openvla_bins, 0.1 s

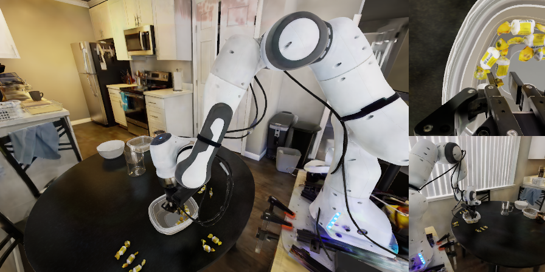R -102 305 685, 9 86 50, -62 44 -65, 22. Camera 578, 0 -91 -41

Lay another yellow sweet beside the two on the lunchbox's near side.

128 129 128 128 128 128 65
